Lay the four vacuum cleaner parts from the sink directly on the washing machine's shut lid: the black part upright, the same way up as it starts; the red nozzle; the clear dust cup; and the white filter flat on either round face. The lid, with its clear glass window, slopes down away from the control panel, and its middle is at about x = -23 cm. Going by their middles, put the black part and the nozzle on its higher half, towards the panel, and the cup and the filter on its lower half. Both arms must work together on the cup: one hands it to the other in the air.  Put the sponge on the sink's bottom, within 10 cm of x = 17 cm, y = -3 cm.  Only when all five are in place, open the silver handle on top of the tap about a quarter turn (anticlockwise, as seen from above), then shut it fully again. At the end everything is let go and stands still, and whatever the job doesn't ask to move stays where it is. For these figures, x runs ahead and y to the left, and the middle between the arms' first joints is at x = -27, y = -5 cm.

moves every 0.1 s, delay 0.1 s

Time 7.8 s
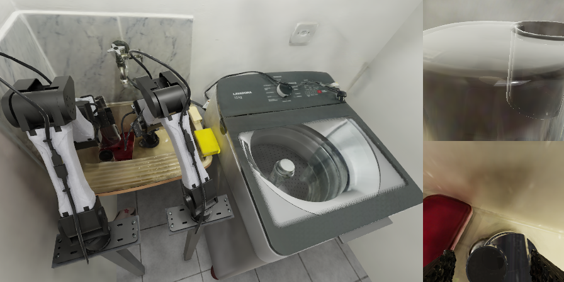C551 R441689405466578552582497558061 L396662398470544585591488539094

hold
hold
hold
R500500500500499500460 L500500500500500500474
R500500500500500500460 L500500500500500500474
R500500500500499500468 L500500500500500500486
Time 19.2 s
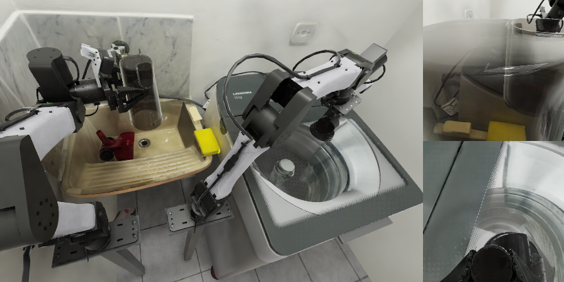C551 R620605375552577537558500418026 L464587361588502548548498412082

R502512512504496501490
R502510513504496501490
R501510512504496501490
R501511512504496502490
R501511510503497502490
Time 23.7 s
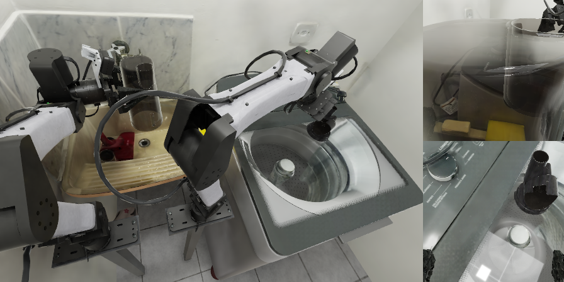C551 R579590361550566557574502433093 L464588360588502548548497412082

R468477503510485490500
R461480501510482491500
R456477500511479490500
R454475500512477490500
R461481501510480492500
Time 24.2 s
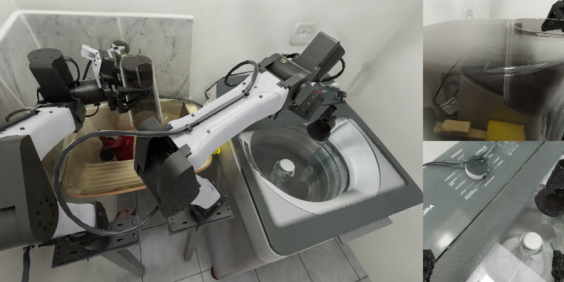C551 R565585358544556570584502446093 L464588360588502548548497412082

R460484501510478493500
R458487499510476494500
R467490500509480495500
R462489499509478495500
R458490499510475496500
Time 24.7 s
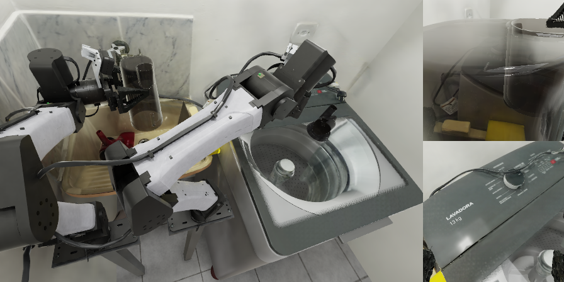C551 R552580357531545584594502465093 L464588360588502548548497412082

R452491497510472496500
R447491496511469496500
R444491497511468497500
R443492497511467498500
R441493496511467498500
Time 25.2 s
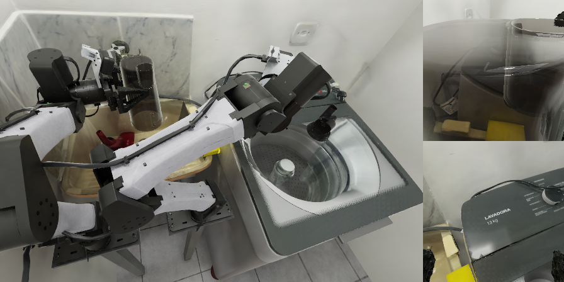C551 R537577354507534594600500492093 L464588360588502548548497412082

R441494495510467499500
R440494495509467499500
R440493494509467500500
R439491494509467500500
R442490494508469501500
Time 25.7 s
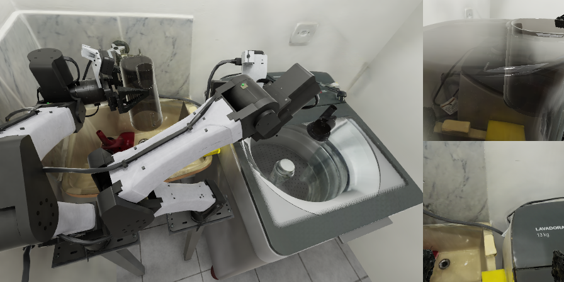C551 R518578354474527593596499528093 L464588360588502548548497412082

R444490495507470502500
R445491495506471502500
R448493496505472502500
R452492498505473503500
R460493501504477502500
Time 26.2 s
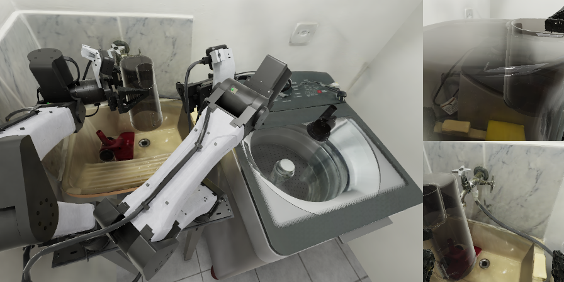C551 R495577351437522574576498565093 L464588360588502548548497412082

R468494503504482501500
R476493504504487500500
R487493506504493499500
R489494506503495499500
R490497507502495500500
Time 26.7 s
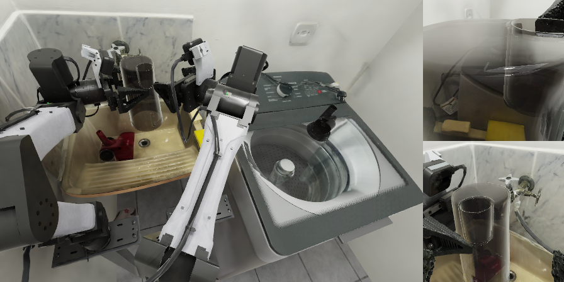C551 R482576350420520557558499582093 L464588360588502548548497412082

R489498506502494500500
R491499507502495500500
R492499507502496500500
R492498507502496500500
R492498506502496500500
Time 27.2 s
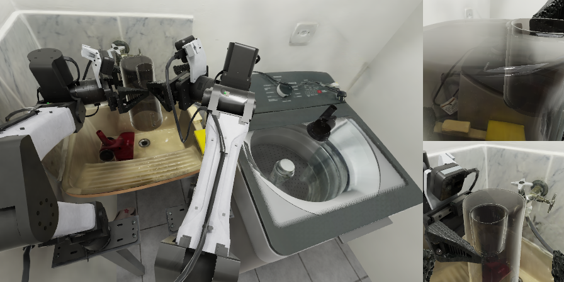C551 R478576350415519550550498586093 L464588360588502548548497412082

R492498506502496499500
R495499506502498499500
R498499506
R500498506
R500498506
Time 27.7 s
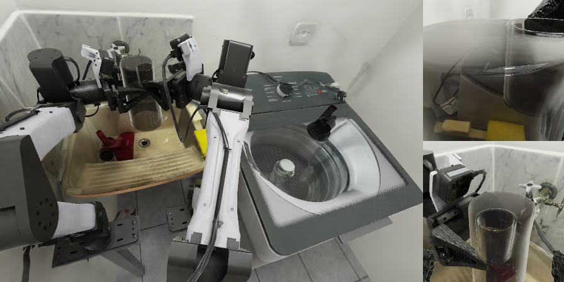C551 R475576350413519546547498588093 L464588360588502548548497412082

R500499505
R500499505
R500500503
hold
hold
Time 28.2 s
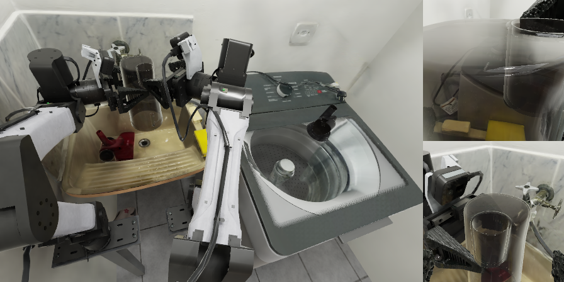C551 R475576351414518547547497588093 L464588360588502548548497412082

hold
hold
R492503504499497500500
R485505508500494500500
R479507512500493500500
R479507516500494499500
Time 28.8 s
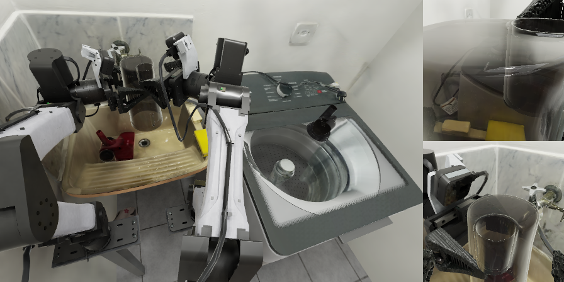C551 R472577352411519542542498591093 L464588360588502548548497412082

R487502512502497499500
R489500512503498500500
R490499510503498500500
R488501509503497500500
R492498506503498500500
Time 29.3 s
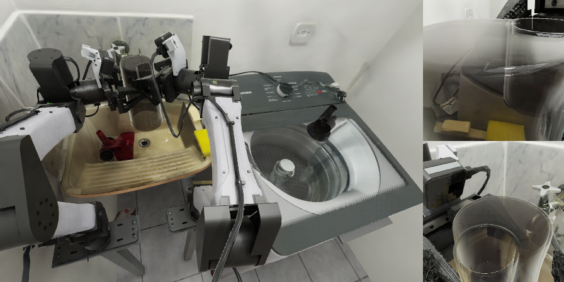C551 R465580356409520535535499593093 L464588360588502548548497412082

R494499507
R494499506502499500500
R493500506
R493499505502498500500
R494500505
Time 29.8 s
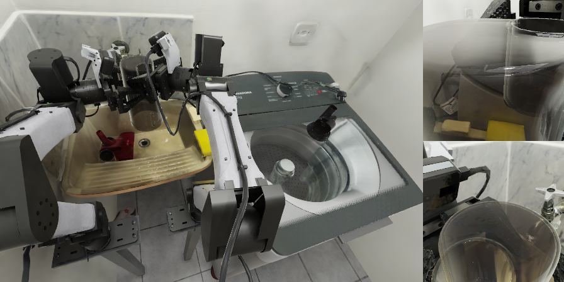C551 R462582359408521532533499595093 L464588360588502548548497412082

R494500505502498500500
R496500503
R498500502
hold
hold
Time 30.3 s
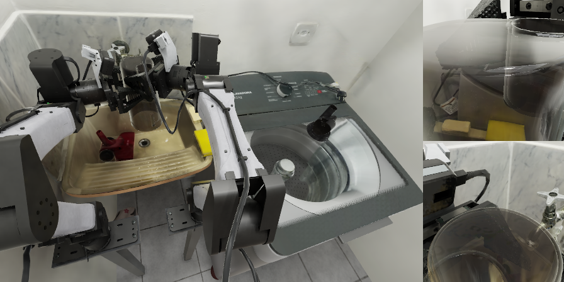C551 R460582360407520531531498595093 L464588361588503548548497412082

hold
R500500500500500499471
R500500501500500499471
R500500500500500499484
R500499500500500499487
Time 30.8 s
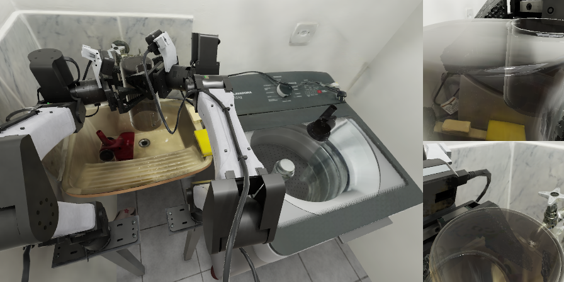C551 R460582360407520530530498595077 L464588361588503548548497412082

R500499500500500499487
R500499500500500499487
hold
hold
hold
hold
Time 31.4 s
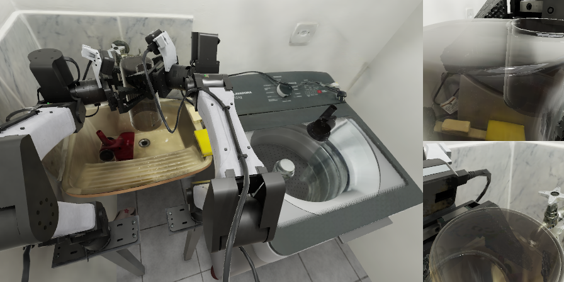C551 R460582360407520530530498595077 L464588361588503548548496412082

hold
hold
hold
L500499499501501500514
L500499499501501500513
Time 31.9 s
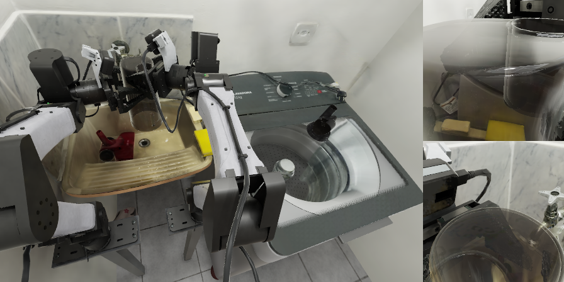C551 R460582360407521530530498595077 L464588361588503548548496412083

L500499499501501500510
R500498499
R500498499
hold
R514498507501505502490
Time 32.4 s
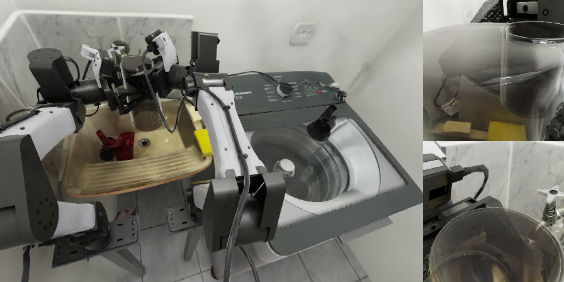C551 R460582360407522531531497595077 L464588360588502548548499412093

R527497514501509502490
R529497514501510502490
R532495511501511502490 L499503501
R533493507502512503490 L499503501
R532492504502511503490 L499503501
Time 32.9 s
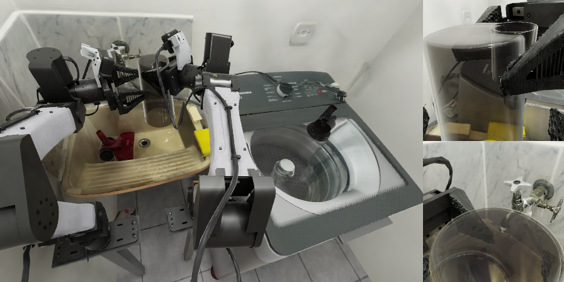C551 R470582367413522545546498589077 L464587360588502547547499412093

R534491502502513503490 L499503501
R535493501500515503490 L500503501
R527495499500512503490 L500503501
R529495499499514503490 L500503501
R533496501498517503490 L499503501
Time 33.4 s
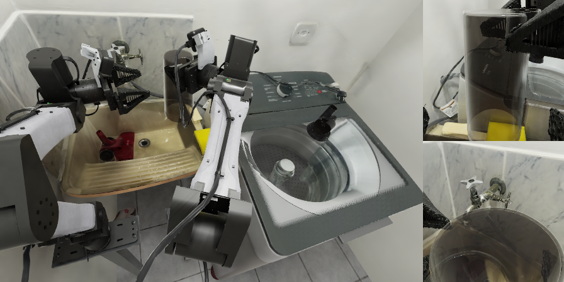C551 R485579370425519564564494577077 L464587360588502547547499412093

R528498502498515503490 L499503501
R531497503498518503490 L500503501
R534495503499520503490 L500502501
R528496502499516503490 L500502501
R533495504499519502490
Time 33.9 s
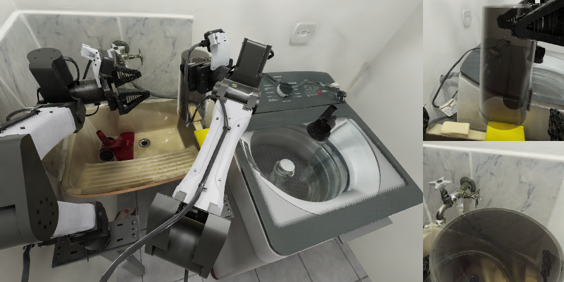C551 R498577371441519578579495561077 L464587360588502547547498412093

R536494505499520502490
R530494503500517502490
R535490503502519502490
R537486502503521501490
R531486501503517501490
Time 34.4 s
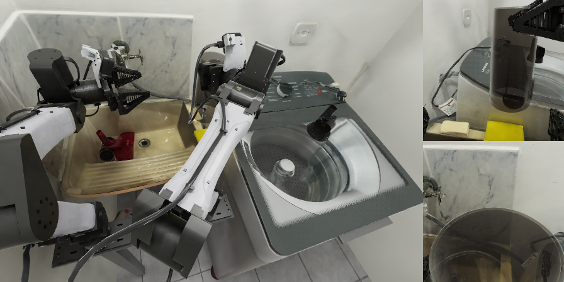C551 R510578373460522589591498542077 L464588360588502547547497412093

R535484500504519500490 L505508501493498498500
R538482499504521500490 L509517502487497495500
R532481499505518500490 L509516502487497495500
R535479497505520499490 L510516502485496494500
R539478495506521499490 L511515504484495493500
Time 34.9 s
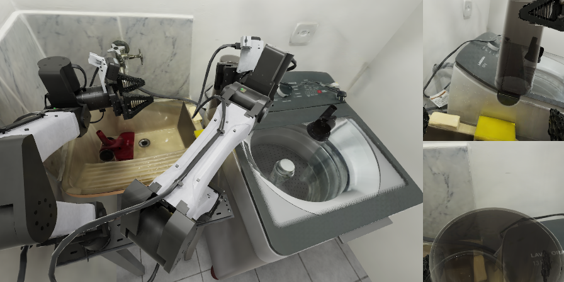C551 R523578374481524595598499519077 L467593360588504547547486413093

R533477495506518498490 L510512503487496494500
R537478493507520498490 L510513503486496494500
R539477491507521497490 L510512505486495493500
R534477492507518497490 L509510504488496494500
R538476489507520496490 L509512505488496494500
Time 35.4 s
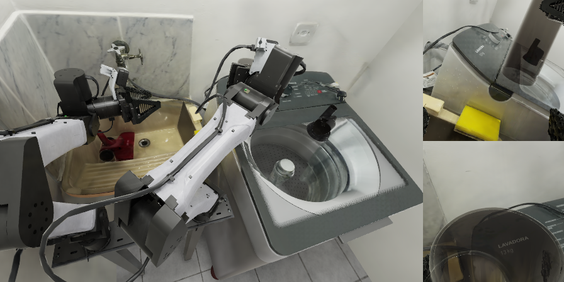C551 R536578372504526597600499496077 L471602360587508549548463421093

R540475487508521496490 L509511506488495494500
R537474488508519496490 L509508505490496495500
R539474485508520495490 L510509505490496494500
R540474484509520495490 L509508507490495494500
R539473484509519494490 L509508506491495494500
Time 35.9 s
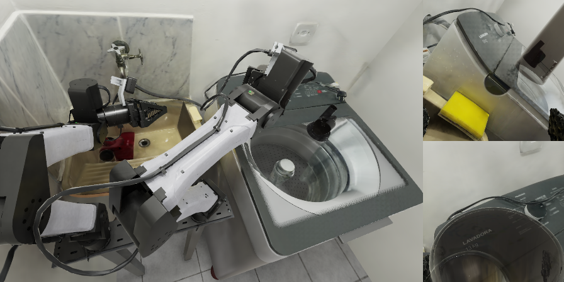C551 R550579367526527593596499473077 L475610361586512550548444432093

R541474481509519494490 L509507506491495494500
R542475479509519493490 L509505506491495494500
R543476478509519493490 L510505506492496494500
R542477477508519493490 L510506507491496493500
R542479477508518493490 L510507507491496493500
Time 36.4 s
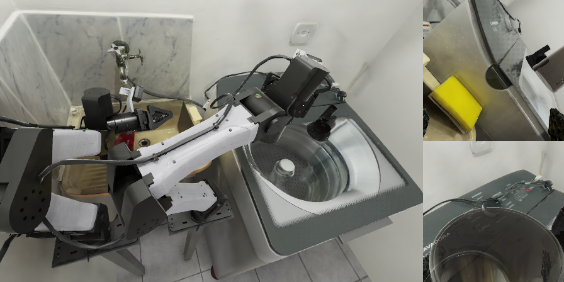C551 R564578358548526584587498451077 L479618362584516551546428448093

R543481476507518493490 L510506507492495493500
R544481475507519492490 L510505506492495493500
R544481475507519492490 L510505507492495493500
R543481474507519492490 L510504508492495493500
R544483473507519492490 L510506508493496493500
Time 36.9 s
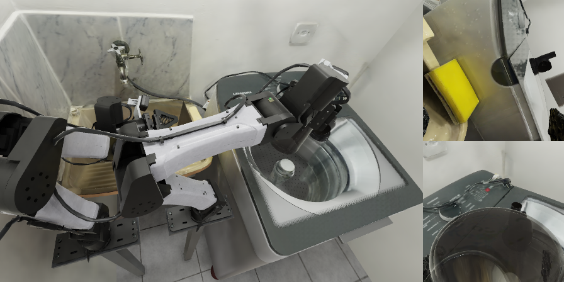C551 R579579349566526571574497432077 L483626362583521551542415467093

R544484472507520492490 L511506508493496493500
R545484472507520491490 L511507508493496493500
R534483479506515491490 L508499507497496494500
R535486478507514491490 L508500508498496494500
R536488477507515491490 L509502508497496493500
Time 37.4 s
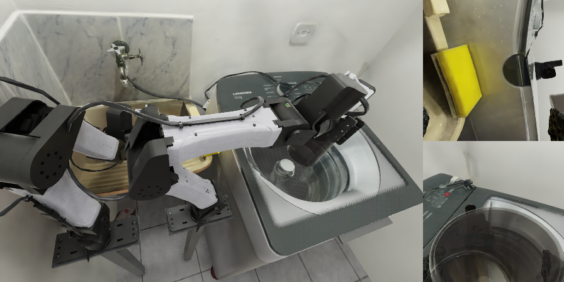C551 R593580340579525556558497419077 L486635362583525550537408485093

R543490473507517491490 L512508508495496493500
R535490478507514492490 L510503507498497494500
R534490477507513491490 L510503509498497493500
R535490476508513491490 L511506511498496493500
R541493474508515491490 L513512511496496492500
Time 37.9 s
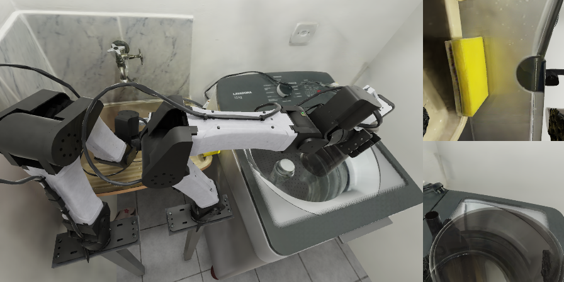C551 R605584332587525543545499411077 L489644363582528549532405501093

R534492478507512491490 L511504510499497493500
R533492478508512490490 L511503512500496493500
R534490477508512489490 L513505514500496492500
R538493475509513489490 L515513515498496492500
R532492478508511490490 L513505516500497493500
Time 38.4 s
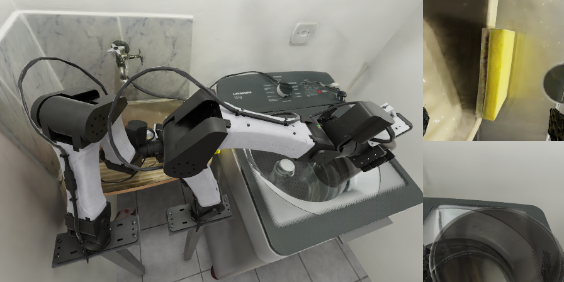C551 R618590325591525532533502406077 L493657362582533547527406519093

R527491480507510490490 L509488519507497494500
R523487482507509489490 L507476519511498494500
R522488484507509489490 L506477516511499495500
R520489485506508490490 L506480514510500496500
R517491486505507491490 L506482513510500497500
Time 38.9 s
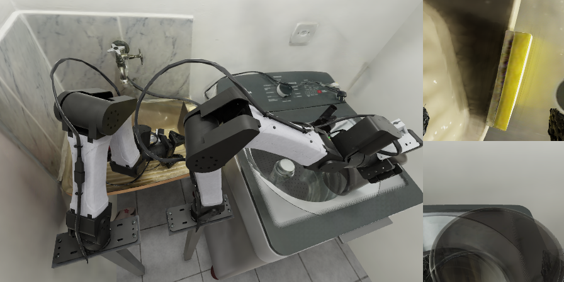C551 R627594320594523524524505403077 L494661363582533548523406524093

R514491487505506492490 L506482513510500497500
R511494489504505493490 L505485510508500498500
R508496491504504494490 L503489506506500498500
R506499492504504494490 L501494503504500499500
R504502493503504494490 L500496502
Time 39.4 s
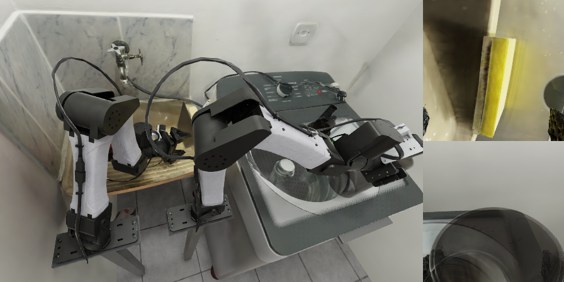C551 R630595319596520522521506402077 L496657366583527549521404517093

R504504493503503495490
R504503493503503496490
R503503494503503497490
R503503494503503497490
R503503494503503497490
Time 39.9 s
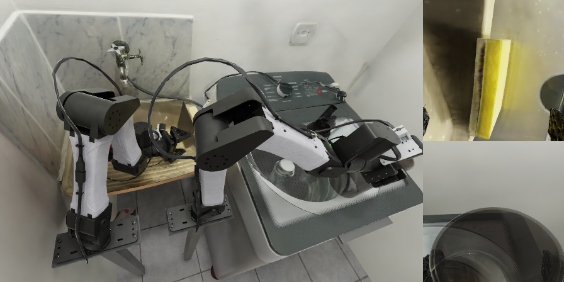C551 R631595318596517521521506402077 L496656366583526550521403516093

R503503494502503497490
R502503494502503498490
R502503495502502498490
R502503496
R502503497
